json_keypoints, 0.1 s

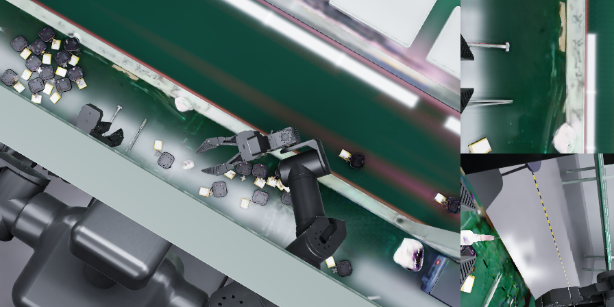R 259 -21 111, -69 64 -35, 68 73 0, 47. L 204 241 110, 37 0 -93, 0 -100 0, 28. Camera 260 -113 1507, 4 3 -100, 50 -86 0
{"right": {"points": [341.8, -97.8, 153.2, 236.5, -45.9, 111.5, 282.0, 3.0, 111.2]}, "left": {"points": [159.6, 241.1, 221.4, 204.0, 217.1, 109.8, 204.0, 265.6, 109.9]}}

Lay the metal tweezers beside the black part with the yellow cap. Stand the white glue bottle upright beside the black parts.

{"right": {"points": [332.6, -99.7, 173.0, 226.3, -50.2, 130.8, 271.7, 0.3, 130.2]}, "left": {"points": [159.8, 240.9, 221.4, 204.0, 216.7, 109.8, 204.0, 265.6, 109.9]}}
